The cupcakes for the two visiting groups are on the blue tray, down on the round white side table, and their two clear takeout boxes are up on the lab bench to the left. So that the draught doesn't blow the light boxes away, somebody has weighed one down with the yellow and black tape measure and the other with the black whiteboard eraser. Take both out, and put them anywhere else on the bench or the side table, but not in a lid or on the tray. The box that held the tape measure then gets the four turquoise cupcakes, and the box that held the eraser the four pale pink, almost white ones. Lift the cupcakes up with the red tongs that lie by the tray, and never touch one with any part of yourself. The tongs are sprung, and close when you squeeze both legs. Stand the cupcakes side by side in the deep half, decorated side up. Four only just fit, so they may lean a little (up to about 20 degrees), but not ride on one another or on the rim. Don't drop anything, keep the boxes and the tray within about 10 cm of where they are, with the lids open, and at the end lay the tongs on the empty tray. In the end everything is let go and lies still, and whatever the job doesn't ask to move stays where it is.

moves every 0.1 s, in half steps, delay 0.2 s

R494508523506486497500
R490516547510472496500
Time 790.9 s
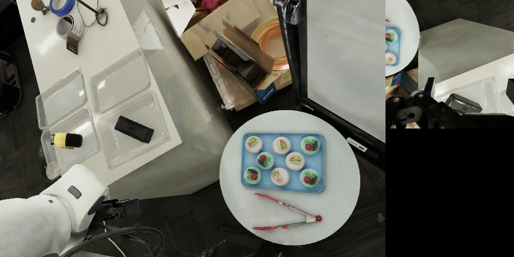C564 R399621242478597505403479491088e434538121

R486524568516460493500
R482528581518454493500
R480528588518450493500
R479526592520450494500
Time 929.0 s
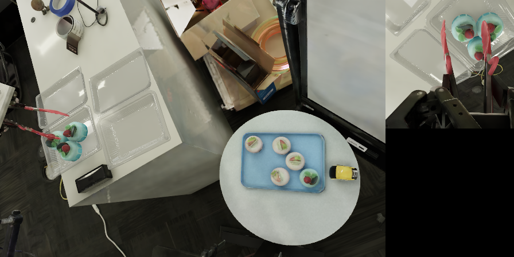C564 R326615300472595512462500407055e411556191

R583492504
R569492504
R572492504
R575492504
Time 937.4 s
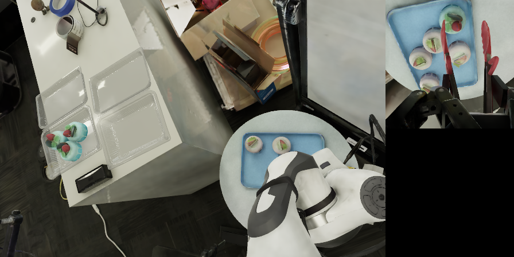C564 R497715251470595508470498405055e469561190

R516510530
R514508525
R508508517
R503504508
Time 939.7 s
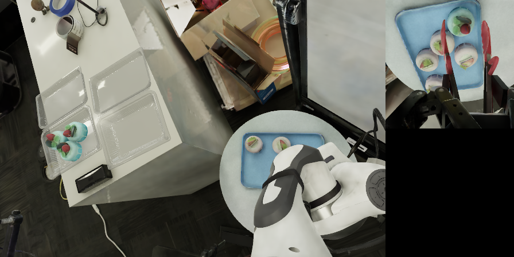C564 R499716255470595509470499405055e470564192

hold
hold
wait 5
R483520508
R463538517
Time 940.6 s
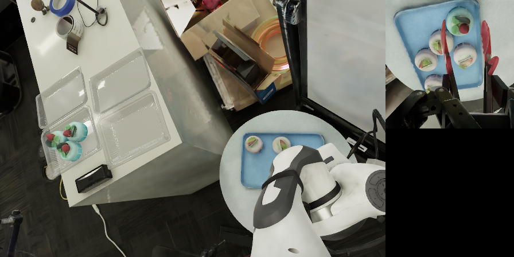C564 R498716255469595509470499405055e470564193

R463560520
R472576520
R483580517
R496566516
R504558518
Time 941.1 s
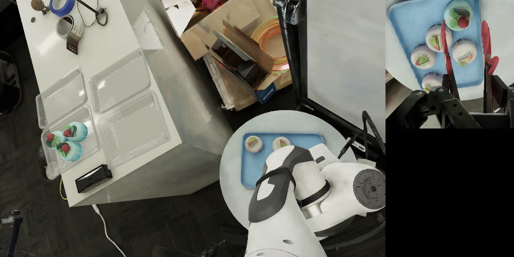C564 R493722255469595508470498405055e470566195

R507550524
R507546524504498496500
R507544524506496497500
R506544523506496497500
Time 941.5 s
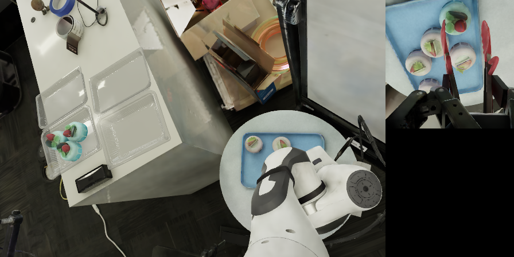C564 R493727254469595507469497405055e471570197

R506542523506496497500
R506542523504496499500
R506542523504496499500
R506536523504496499500
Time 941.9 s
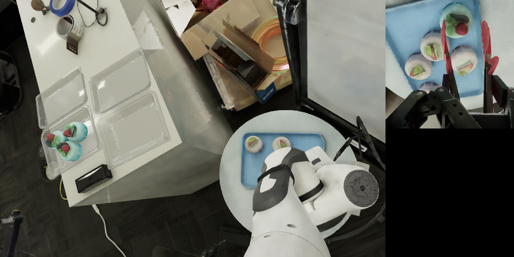C564 R493730254470595507468497405055e472572198

R506530523506496497500
R504526521506496497500
R504522521506496497500
R506522520506496500500
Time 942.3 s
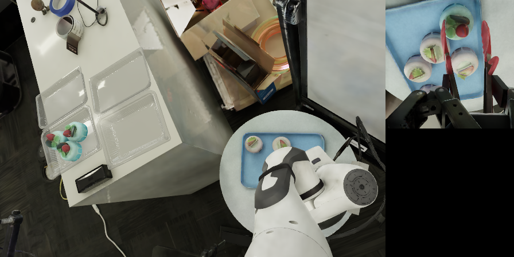C564 R493732255470595507468497405055e473574199

R504522518506496500500
R504522516504496499500
R504518510
R503510506
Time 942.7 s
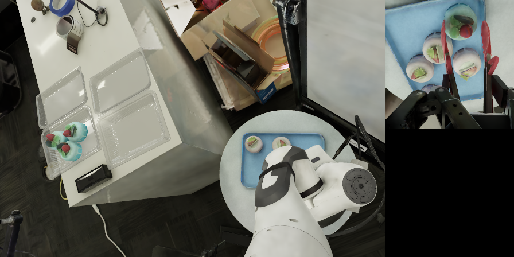C564 R493734256470595508470499405055e473575200

R503502503
R501494501
R500492500
R499492499
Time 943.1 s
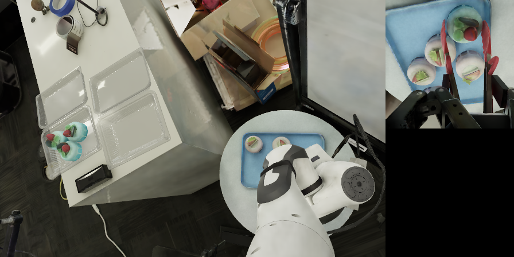C564 R493736257471595509470500405055e474577201

R497494497
R497494497
R497494497
R497494497
R497494497
R499494496
R499494496
R497496494
R496498493
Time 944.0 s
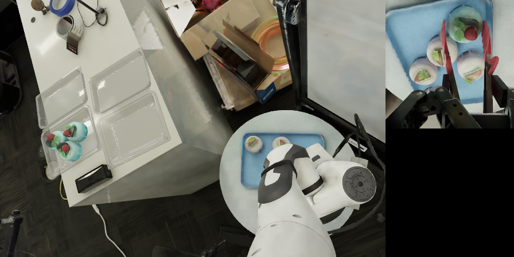C564 R494735258471595509470500405055e474577201

R496498493
R497498494
hold
hold
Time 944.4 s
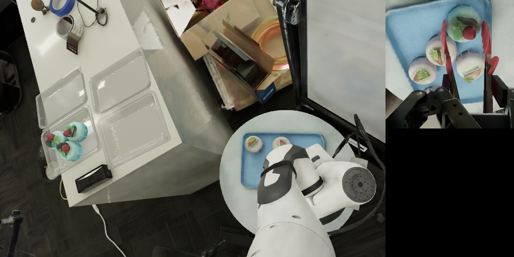C564 R493735257471595509470500405055e474576200

hold
R500502500500500500481
R500502500500500500481
R500502500500500500483
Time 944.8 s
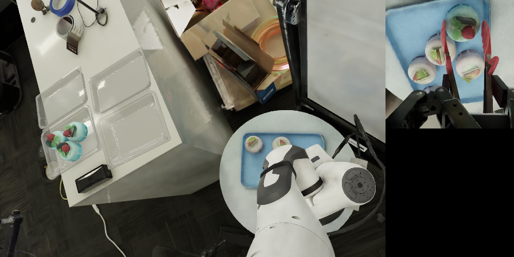C564 R493735257471595509470500404053e474576200

R500502500500500500486
R500502500500500500486
R500502500500500500486
hold
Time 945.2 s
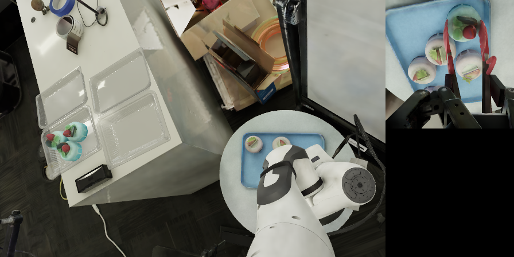C564 R493734257471595509470500404050e473574199

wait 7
R501458501
R501412501
R494372503
R487342501
R466336508
R446342511494502500490
R428356518493502499490
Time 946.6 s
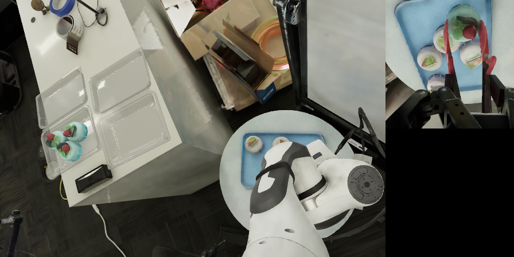C564 R493717260470595512471502404050e468565194

R418370523493502499490
R417378524493502496490
R419380527493504496490
R422380527493504496490
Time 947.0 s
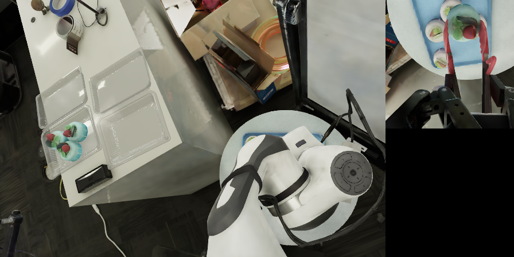C564 R481697266469594512470502405050e459554187

R424380528494504497490
R425380530494504497490
R425380533494504497490
R425380535494504497490
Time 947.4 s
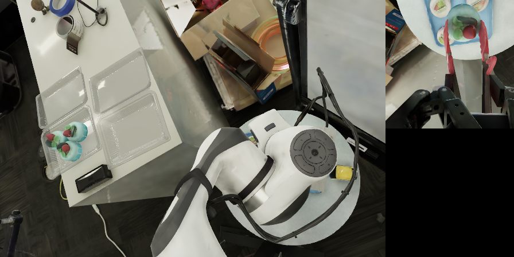C564 R469681273469594511470501405050e450547180

R425380541496504496490
R426380545496504496490
R428380547496504496490
R428380547496504496490
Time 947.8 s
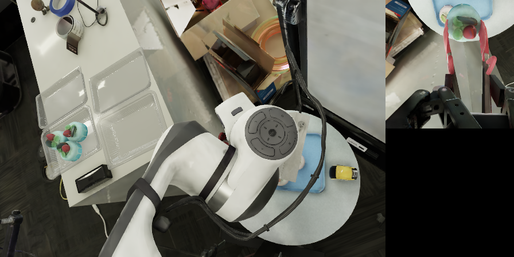C564 R456664278469594511469501405050e444543173

R429380548496506496490
R429382551496506496490
R431382552494506494490
R428384552494504494490
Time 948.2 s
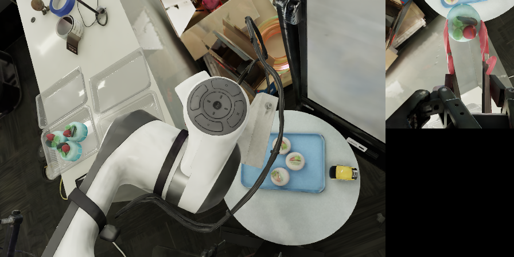C564 R444646285469594512468501405050e440540169

R426386554494506494490
R418394551496506496490
R412400548496506496490
R415416540496506496490
